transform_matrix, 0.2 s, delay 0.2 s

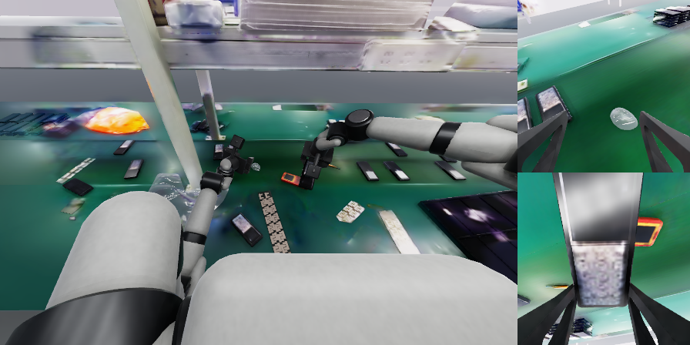R 541 -153 120, 27 -3 -96, 34 94 7, 52. L 611 120 101, 85 -41 -34, -47 -88 -12, 80. Base. Camera 65 59 566, 69 0 -72, 0 -100 1
right matrix: -0.900 0.339 0.273 0.541 0.344 0.938 -0.028 -0.153 -0.266 0.069 -0.962 0.120; gripper: 0.052
left matrix: 0.246 -0.468 0.849 0.611 -0.256 -0.876 -0.409 0.120 0.935 -0.117 -0.335 0.101; gripper: 0.080
base: 0.000 0.000 0.000

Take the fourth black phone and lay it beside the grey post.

right matrix: -0.865 0.408 0.292 0.563 0.414 0.909 -0.042 -0.133 -0.282 0.085 -0.956 0.121; gripper: 0.034
left matrix: 0.214 -0.509 0.834 0.604 -0.268 -0.851 -0.451 0.109 0.939 -0.127 -0.318 0.101; gripper: 0.081
